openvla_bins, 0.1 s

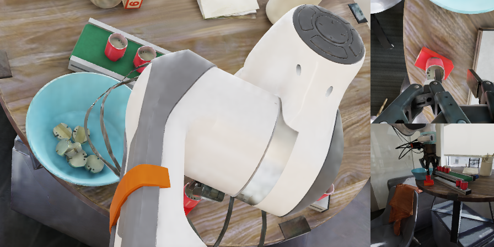R 22 70 718, -31 43 85, 23 -83 50, 41. Camera 711, 31 -43 -85

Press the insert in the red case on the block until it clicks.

127 129 130 128 128 128 117
